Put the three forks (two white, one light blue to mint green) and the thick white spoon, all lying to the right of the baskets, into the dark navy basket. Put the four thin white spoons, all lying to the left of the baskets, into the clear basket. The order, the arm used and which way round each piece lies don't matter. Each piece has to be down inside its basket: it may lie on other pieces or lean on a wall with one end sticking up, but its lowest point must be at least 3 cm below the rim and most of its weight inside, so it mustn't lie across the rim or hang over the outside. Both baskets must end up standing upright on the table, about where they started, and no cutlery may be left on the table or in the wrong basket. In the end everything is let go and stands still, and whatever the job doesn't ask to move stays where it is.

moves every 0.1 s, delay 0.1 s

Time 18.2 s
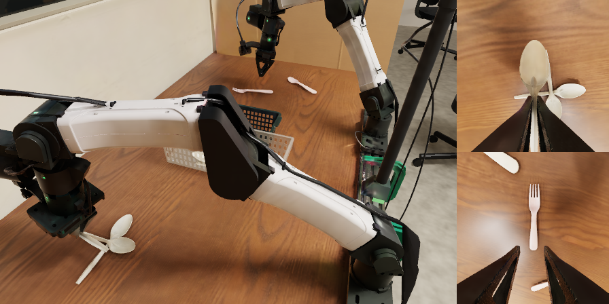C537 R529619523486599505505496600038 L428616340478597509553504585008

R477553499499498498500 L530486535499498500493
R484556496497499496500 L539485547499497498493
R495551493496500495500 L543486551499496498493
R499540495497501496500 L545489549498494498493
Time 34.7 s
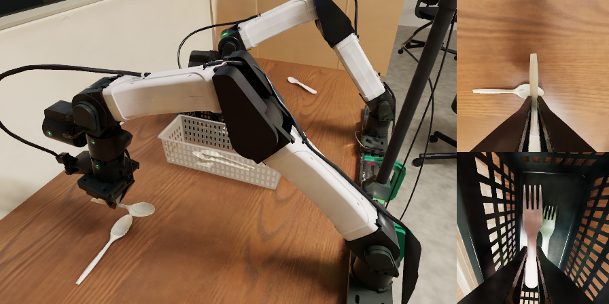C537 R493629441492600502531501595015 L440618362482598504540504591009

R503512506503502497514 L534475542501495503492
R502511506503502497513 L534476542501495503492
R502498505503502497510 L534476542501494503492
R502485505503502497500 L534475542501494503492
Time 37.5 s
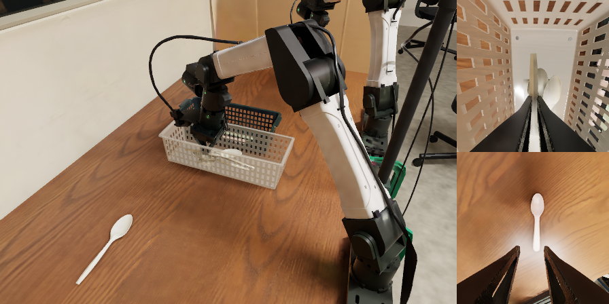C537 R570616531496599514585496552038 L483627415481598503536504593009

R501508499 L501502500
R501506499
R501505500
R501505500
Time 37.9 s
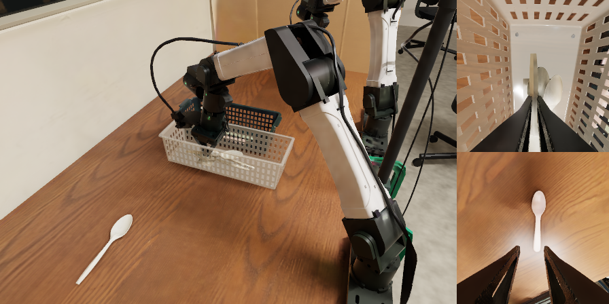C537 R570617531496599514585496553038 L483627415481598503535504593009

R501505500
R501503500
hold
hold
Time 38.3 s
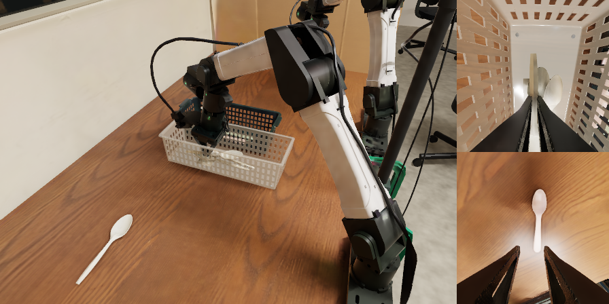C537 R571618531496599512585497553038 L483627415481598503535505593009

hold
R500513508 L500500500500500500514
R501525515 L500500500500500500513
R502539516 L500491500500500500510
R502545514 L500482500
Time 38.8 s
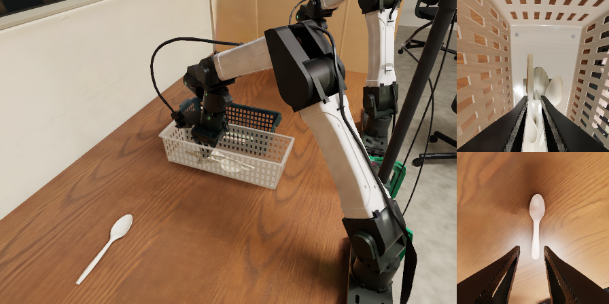C537 R570623535496599514585497553038 L483627415481598503535505593020

R501537507 L499464501
R501528500 L495447506503499503500
R500518498 L488437502505494504500
R500513500 L484435494505488503500
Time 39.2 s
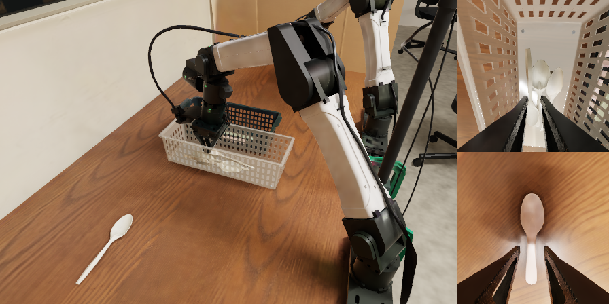C537 R571636538496599513585497553038 L484619414484599498535508593020

R500508499 L475442481506481503514
R500505498 L466451471507475504514
R500503498 L460463459507469503506
R501504498 L461467457507467503500
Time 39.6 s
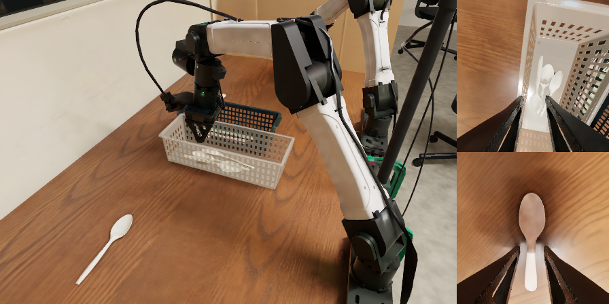C537 R571638538496599513585497553038 L478610406486599495515507599034

R500503498 L464469459507466504500
R500503498 L467470462507466504500
R501503498 L467471462506465505500
R501503498 L467473462506464505500
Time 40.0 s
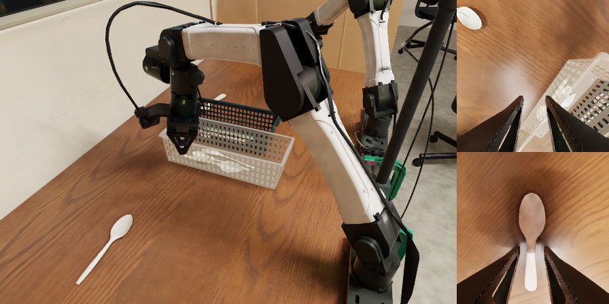C537 R571638538496599513585497553038 L469608392489599492482506598034

R501503498499499499491 L467478461505463505500
R500504498499499499491 L468482460504463505500
R501503498499500499466 L468487459503463504500
R501503498499500499470 L468492458503464503500
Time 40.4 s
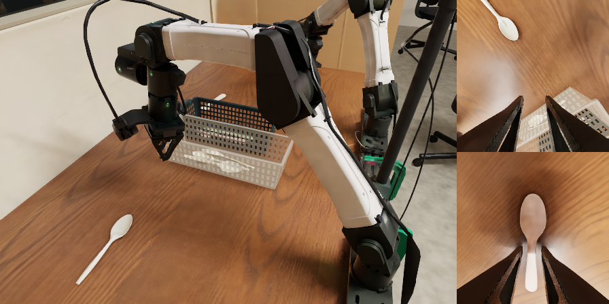C537 R570638538494599513584498554015 L461603380488599491448501585034

R502503498499500498487 L467496456502464504500
R502503498499500498487 L466496454502465504500
R502503498499500498487 L466496453502467505500
R502503498 L464497451503469506500
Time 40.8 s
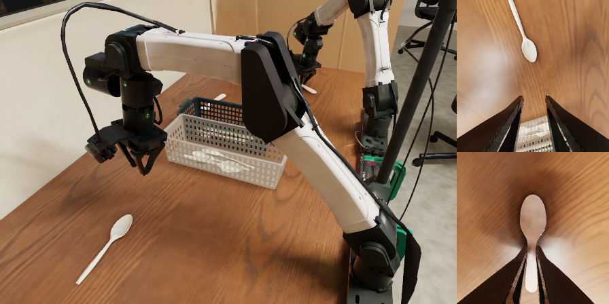C537 R570638538494599513584498554015 L452604367489599489422498562034

R502492498 L467501453502474506500
R502481497 L470505456501478505500
R502465499 L478513468500485502500
R501449503 L483519479500491501500
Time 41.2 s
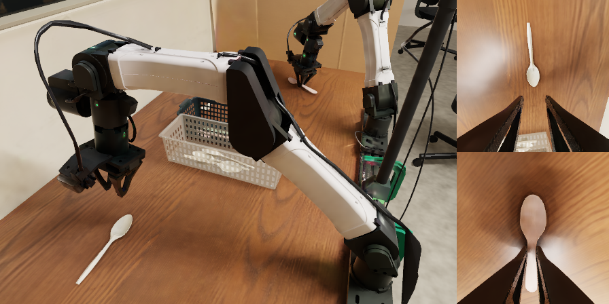C537 R571637534496600507584499554015 L444608354490599487410496542034

R498444512506500501490 L490518487500495500500
R495441520511500503490 L495516491500497499500
R495450518511500503490 L499511491499497498500
R497461515510500502490 L499507491499497498500
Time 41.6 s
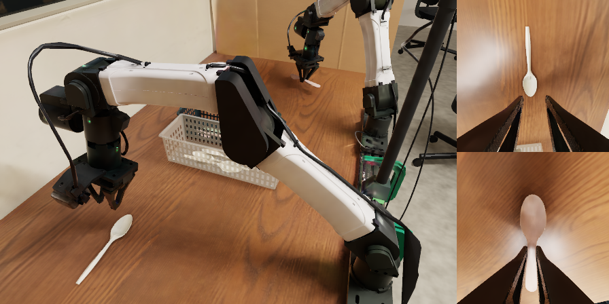C537 R571629534497600505584500554015 L442613353490599487409496540034

R498468512508500501490 L499504490
R498470511508500501490 L498500491
R498470512508500501490 L498497491
R498470513508500501490 L498497491
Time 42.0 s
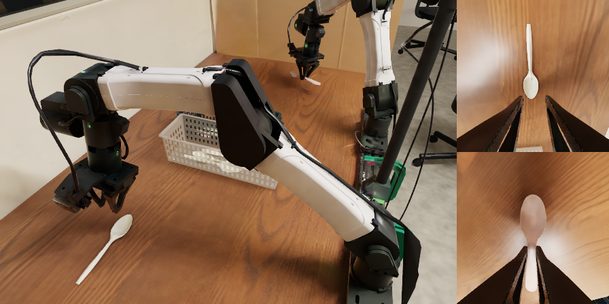C537 R571628534497600506584500554015 L442614353491599486408497540034

R498473511507500501490 L497497492
R499483507505500501490 L498497495
R500494502 L498497498
L499498500
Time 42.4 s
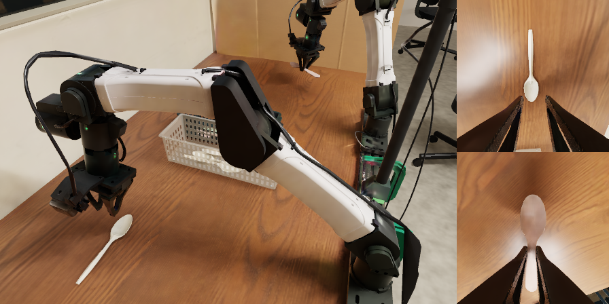C537 R570621537495599513584497554015 L441614351491599486408497538034

R501502499
R500502499
R500502500
R500502500
R500502500
hold
R500502500
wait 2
R495500493 L499508495496500500500
R491497487500499500490 L497516489492500500500
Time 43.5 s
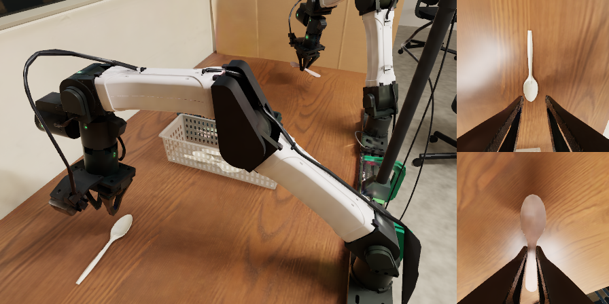C537 R571621537495599512584497554015 L441614351491598486408497538034

R483493475500497500490 L497528483484500500500
R477489464499496500490 L497539479477500499500
R470484453499495500490 L500542482479500498500
R469483448499495500490 L501540486484500499500
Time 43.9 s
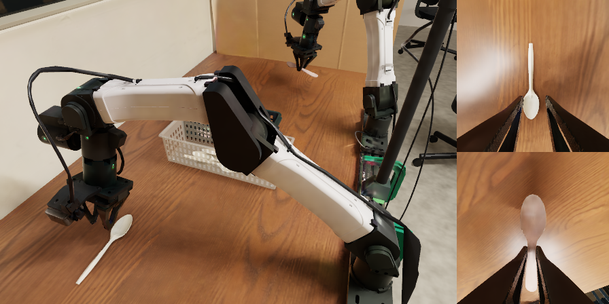C537 R564617529495599512581497559015 L439623344490595470407502537034

R468485445499494500490 L503529495491501500500
R469487445499493499490 L505522500494501499500
R470490445498493499490 L505517503496501499500
R471493445498492499490 L504516505
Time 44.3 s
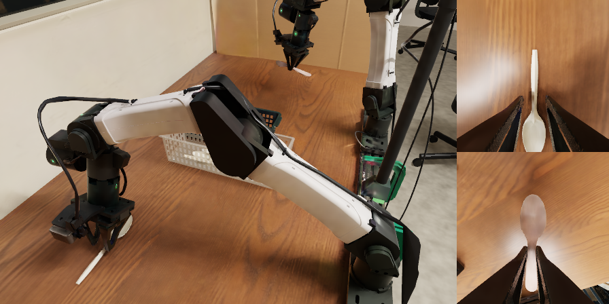C537 R553611515493599512574497567015 L438629342490592463407504536034

R471495446499492499490 L506514506
R472497445499491499490 L506511506
R472499445499491499490 L505508503
R473501446498491498490 L504507500499500499500
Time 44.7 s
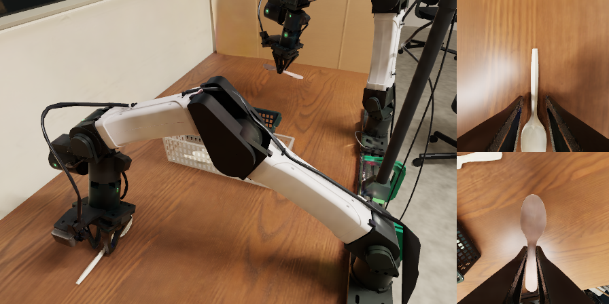C537 R541608498491599511564497577015 L438631342490592462407504536034

R473503446498491498490 L504507500
R473504447499491499490 L505507501
R471503449500491499490 L505506502
R470503450500492499490 L505506502
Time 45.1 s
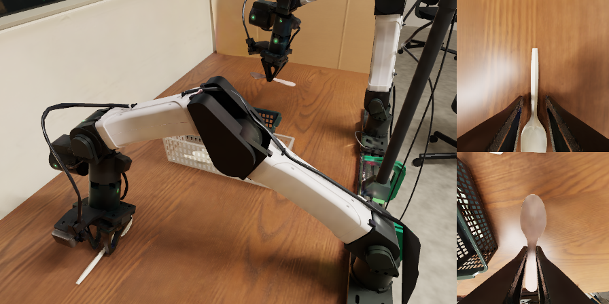C537 R531608480491599509551497586015 L438632342490592462407504536034

R468503451500493500490 L504505502499501499491
R466504452500493499490 L504504503499501499491
R466507452500494499490 L503503502500501499470
R465507452500495499490 L503503502501500499474
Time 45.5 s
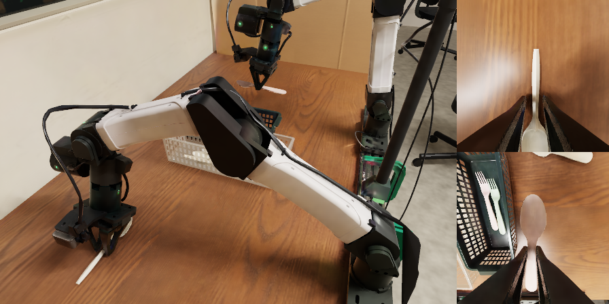C537 R520607462488599508539498592015 L439632341490591461407505536017

R467512452500497499490 L502503504502500499492
R467516453500498498490 L502503504502500499493
R473527460 L502503504502500499493
R477535467 L502502504
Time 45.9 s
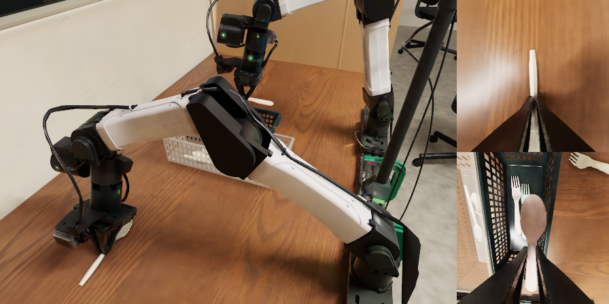C537 R508610444488599506531498595015 L439632341490591460407505535008

R485544480501503499490 L502492504
R491547489501503499490 L502481504
R502547496501503497490 L500465504
R510549499501503494490 L495449505502501503493
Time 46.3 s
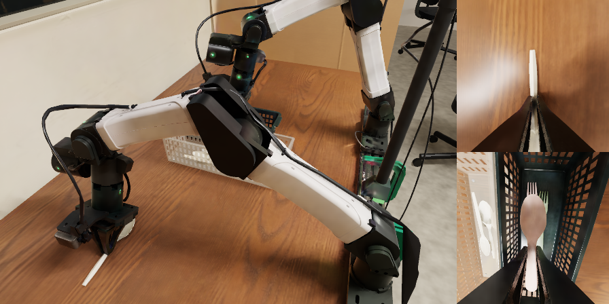C537 R501619439484599506531499595015 L441631341494592461407509535008

R511543498501502494490 L490449505502501506493
R511536498500501495490 L491456504501501506493
R511526498500501495490 L493469503501501505493
R511521498500501495490 L493478503501501504493
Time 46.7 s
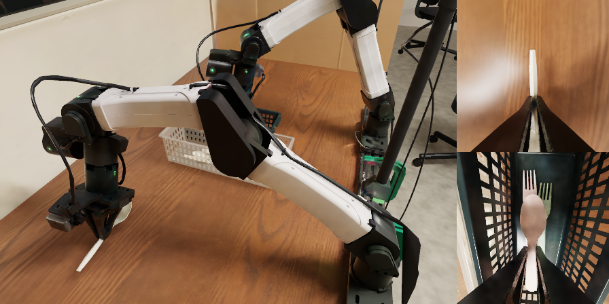C537 R502627439485599507532498595015 L440620341493592461407508535008

R510518498500501496490 L495485502500501503493
R510518498500501496490 L495487502500501503493
R510517498500501495490 L496490501
R510516498500501495490 L496490501
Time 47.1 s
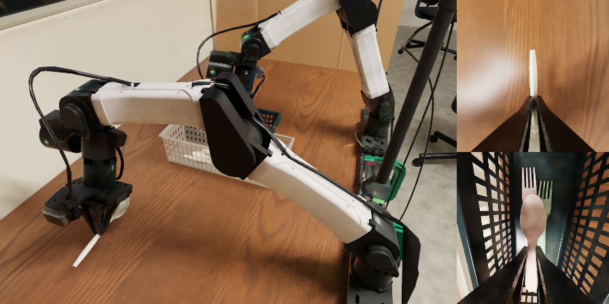C537 R502628439486599507532498595015 L440618341492592462407506535008

R508514498500501496490 L496492501
R506509498 L498497501
R502504498
hold
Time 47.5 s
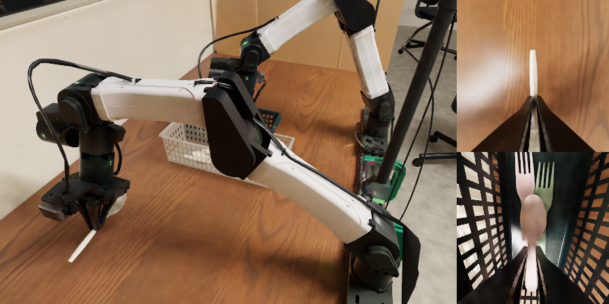C537 R505632439490599507533497594015 L439615342490592463407504536008

hold
hold
hold
hold
hold
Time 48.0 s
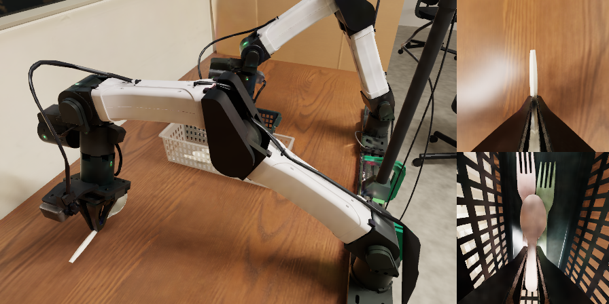C537 R504632439490599507533497594015 L439616342490592462407505536008

hold
R500500500501500500514 L509497510
R500499500500500500513 L519495520
R500489500500500500510 L535490536502507498493
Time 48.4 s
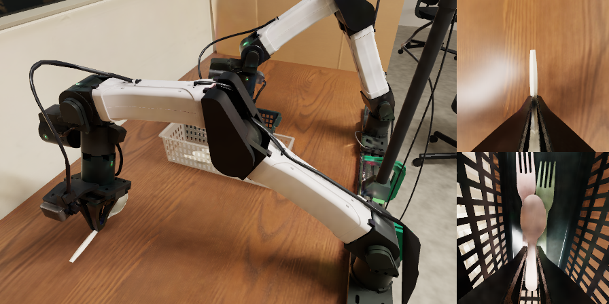C537 R504632439490599507533497594021 L440617343492592461407507537008

R500478500 L543476548505513501493
R499458502500498501500 L542464550508523502493
R490437504500497505500 L541463548510531500493
R483429519501488508500 L539471541509538497493
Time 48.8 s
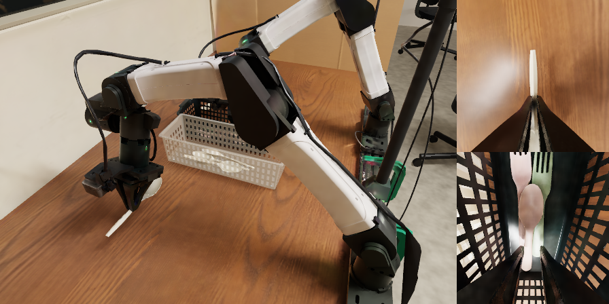C537 R509628439498600507532493594026 L454614360486593465418509557008

R482428533501480510500 L539479537508542495493
R484442547501471510513 L538483536507545496493
R487455553501464508513 L538482537506547497493
R490466551502458507506 L538480537505548499493
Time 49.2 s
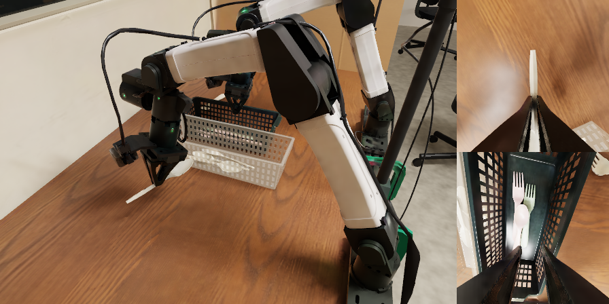C537 R506616450494599508517493598036 L463612370478595477445508583008

R489473547502455507500 L538480537505549501493
R490480545502453505500 L540481538504548503493
R491486544503452504500 L542481538503548505493
R491490545503452504500 L546480543502545506493
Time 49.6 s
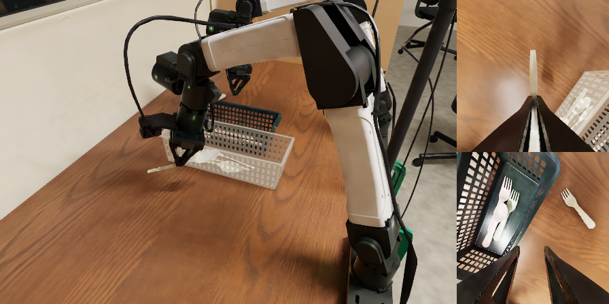C537 R504610470487599506474490596039 L474608385468595495497505600008

R492491545503452504500 L550480546501543507493
R491490548503453506500 L555483552502530505493
R490490550503454507500 L559488555502518503493
R491493551503458506500 L549508546503507502493
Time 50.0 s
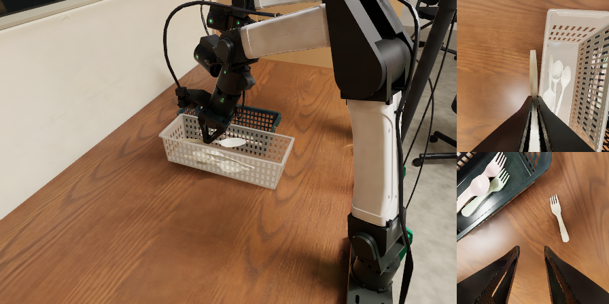C537 R504610485484599503442488580039 L489605401464593506533507594008

R491497550503463506500 L535523536504500502493
R492507538502472506500 L516543518503495500493
R493515527501479506500 L508560499499494498493
R494516513499486505500 L503554490498494497493
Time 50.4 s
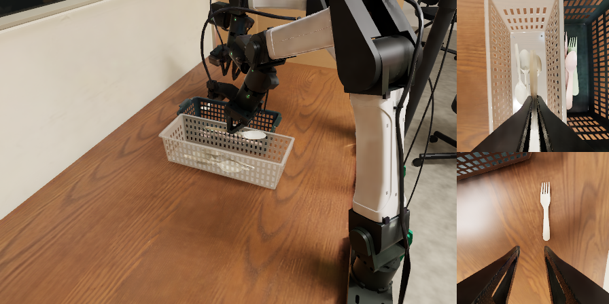C537 R503615503482598501419485557039 L500614416461591513539504592008

R494514505499491505500 L503540490498495498493
R498508500498495503500 L502521493500496499493
R502504498497497501500 L501510494500497499493
R500496499497498502500 L502506494
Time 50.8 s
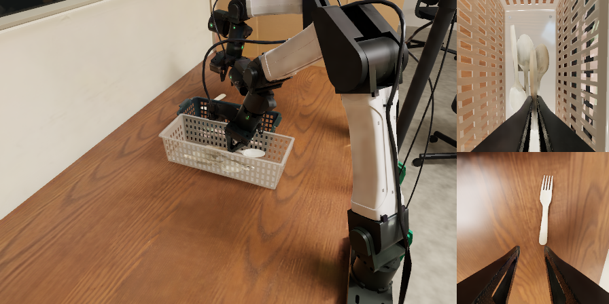C537 R502620504480598501416482552039 L500623414461592510538506592008

R500496499497499503500 L502505495
R500496499497499503500 L502505495
R500496499497499502500 L502505495
R500495500498499502500 L502505495
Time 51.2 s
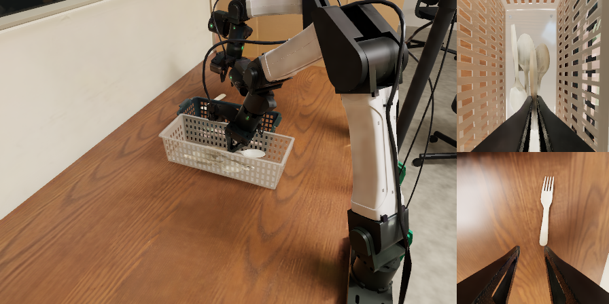C537 R502620504479598499416483551039 L500624414462592509537506593008

R500495501 L501503497
R500495501
R500495500
R499495500
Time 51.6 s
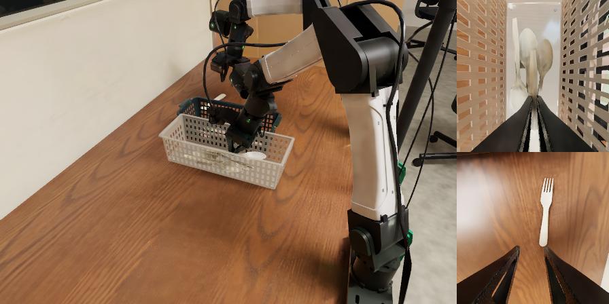C537 R502620504478598498416482551039 L501624413462592509536506593008

R499495501
R499495501
R498495501
R498496501
R499497501
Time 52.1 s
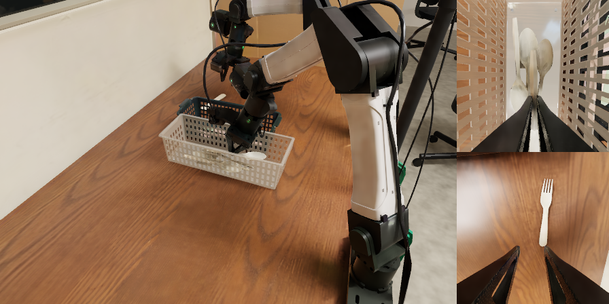C537 R502619504478597498416482551039 L501625413462592509536506593008

R499498500
hold
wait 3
R489504497 L500498500501500500514
R479509495 L500498500500500500513
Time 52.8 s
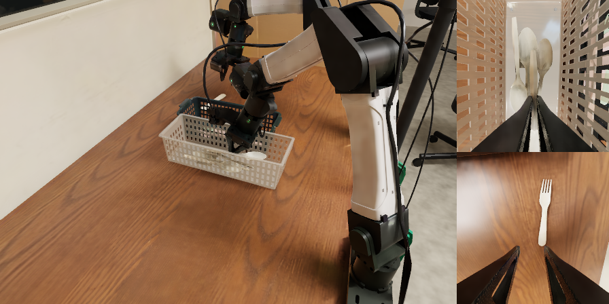C537 R501619504477597498416482551039 L501625413463592509536505593009

R466525492501500502500 L500491500500500500509
R460547485500500501500 L500484500
R470557485498501497500 L499470502
R484556490497501494500 L497456506503500502500
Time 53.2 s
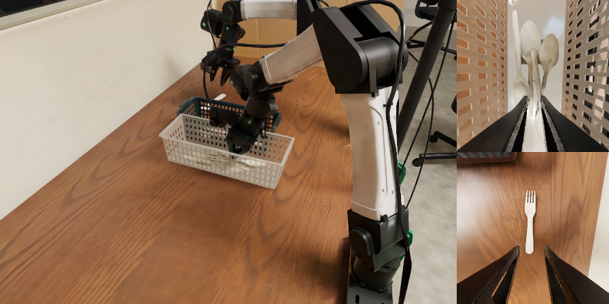C537 R491622503472596500416475549039 L502625411465593506536508593020

R494544498498502495500 L494443505506500503500
R498535501499502496500 L494440500507500503500
R499528501500502497500 L496446484505500502500
R501528500500502496500 L495453471504500501500
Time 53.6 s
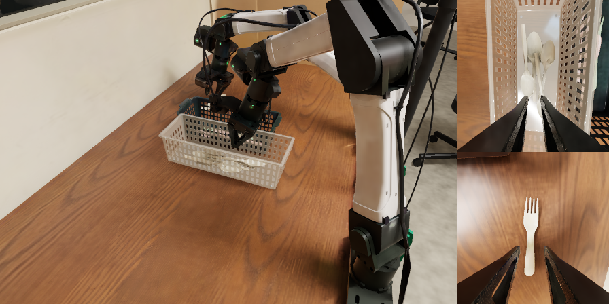C537 R487631501474597498416478549039 L503611408465594506536507593020

R502528499499502496500 L495462459503500499540
R504527499499501495500 L498472451501501498540
R506526501498502495500 L501483447498502496540
R508525504498502495500 L503488447498503496532
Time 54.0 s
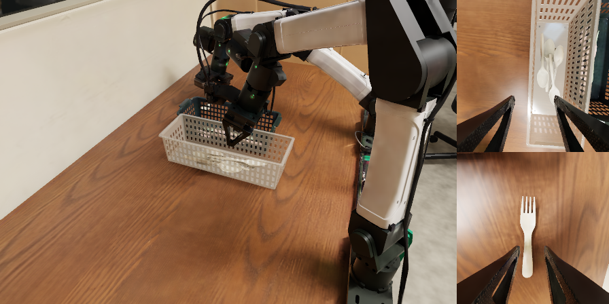C537 R487633501474597499416478549039 L502601395466594508533505594064

R507522503498502496500 L503490452498503497520
R506520503499502496500 L503490456499504497506
R506519502499502496500 L502491464499504498500
R505519502499502496500 L502493469499504498500
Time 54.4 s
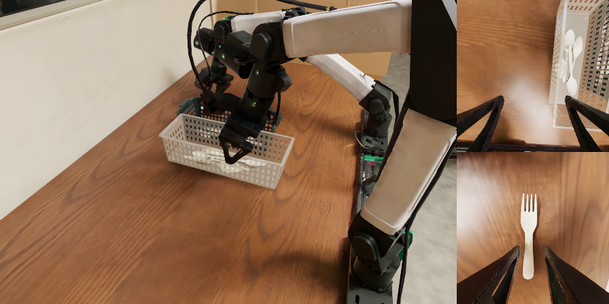C537 R487634501475597499416479550039 L502597378470595506533505594090

R506520502499502496491 L503495477499504499500
R505521501499502496491 L503497481500503499500
R505519501499502497465 L502498488
R504514501499501498469 L501498493
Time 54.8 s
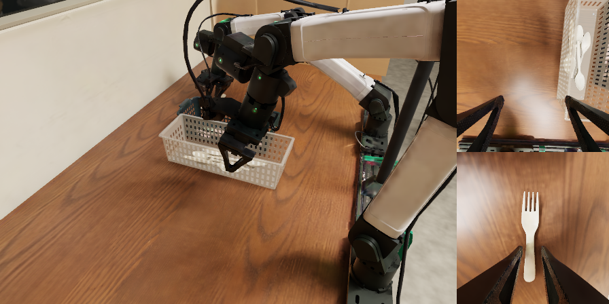C537 R487635502476597499416480550020 L503596372470595506534505594090

R505511501499501498491 L501499496
R506510500499501497500 L501499496
R506510500499501497500 L501499496
R506510500499501497500 L501499496
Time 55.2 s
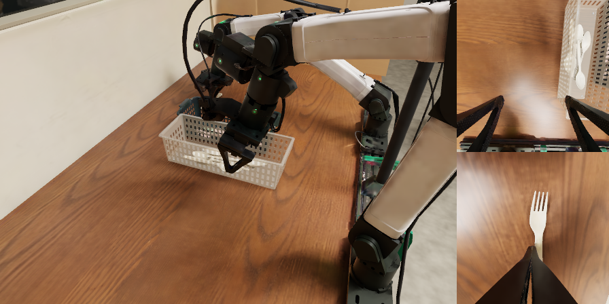C537 R487636502475597499416479550000 L503596372471595507535504593090

R506498499499501497500 L501499497
R506488499499501497500 L501499498
R503472501501501502500
R498460504504501507500
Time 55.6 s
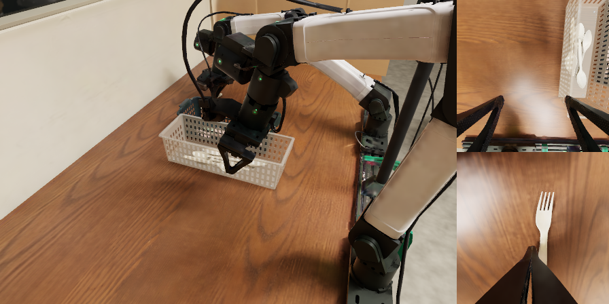C537 R489634501478598497416483551000 L503596371471595507536505593090

R500459503504501507500
R499452502504501508500
R498461503503501507500
R500474501502501504500
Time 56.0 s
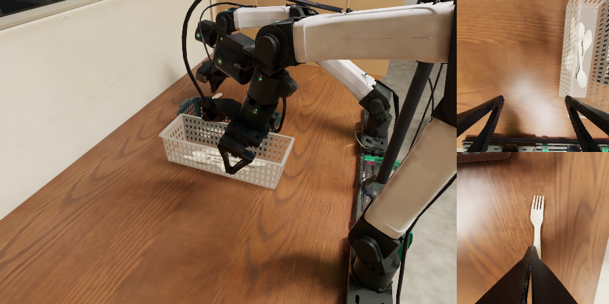C537 R488626502474597500417477551000 L503596371471595506536505593090

R501484501
R501486500
R501486500
R501486500
R501486500
